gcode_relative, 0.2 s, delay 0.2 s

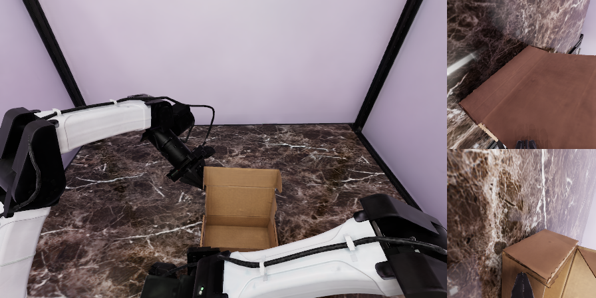R 157 52 46, 76 10 -64, 65 1 76, 0. L 293 47 132, -42 -65 -63, -12 -65 75, 0. Camera -87 1 580, 76 0 -65, 0 -100 -1

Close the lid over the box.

T1 G91 G1 X0.0 Y0.0 Z0.0 A0.0 B0.0 C0.0 S0.6
T2 G91 G1 X1.2 Y-0.2 Z0.1 A-0.3 B-0.2 C0.0 S0.0
